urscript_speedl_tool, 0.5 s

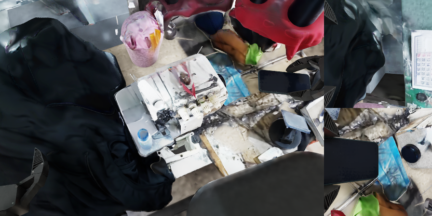R 395 636 328, -64 76 9, 14 0 99, 79. L -329 511 101, -14 26 96, 99 3 14, 94. Camera 698, 0 93 36, 100 0 0

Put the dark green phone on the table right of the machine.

speedl(in_tool([-0.041, 0.023, 0.046, 0.00, 0.00, 0.00]), a=5) # right
rq_move(152) # right
speedl(in_tool([0.000, 0.000, 0.000, 0.00, 0.00, 0.00]), a=5) # left
rq_move(0) # left
